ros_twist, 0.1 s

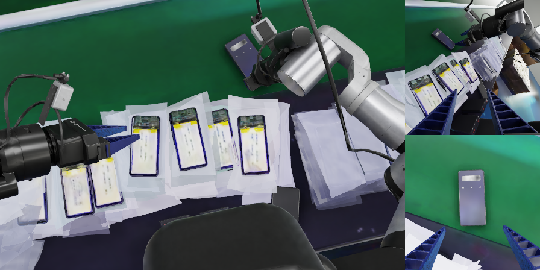R 486 -239 86, 38 14 -91, 34 -94 0, 97. L 347 86 296, 16 -87 -46, -56 -47 68, 51. Camera 130 -8 1152, 21 -4 -98, -21 -98 0

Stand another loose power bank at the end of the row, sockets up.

right_twist: {linear: {x: 0.001, y: 0.000, z: -0.013}, angular: {x: 0.00, y: 0.02, z: 0.02}}
right_gripper: {position: 0.098}
left_twist: {linear: {x: 0.000, y: 0.000, z: 0.000}, angular: {x: 0.00, y: 0.00, z: 0.00}}
left_gripper: {position: 0.050}
